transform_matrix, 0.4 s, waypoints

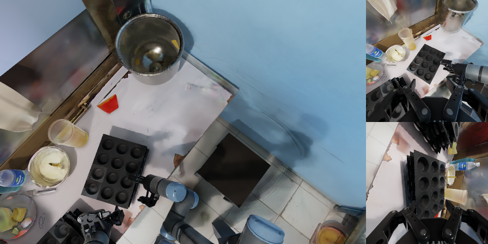R 484 198 185, 36 63 -69, 33 60 73, 87. L 374 291 421, 47 1 -88, 2 -100 0, 88. Camera 419 -29 1478, 22 -5 -98, -22 -97 0
right matrix: -0.874 0.331 0.355 0.484 0.486 0.603 0.633 0.198 -0.005 0.726 -0.688 0.185; gripper: 0.087
left matrix: 0.881 0.017 0.472 0.374 0.015 -1.000 0.009 0.291 0.472 -0.001 -0.881 0.421; gripper: 0.088

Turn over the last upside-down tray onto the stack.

right matrix: -0.874 0.330 0.357 0.484 0.486 0.595 0.640 0.196 -0.001 0.733 -0.680 0.186
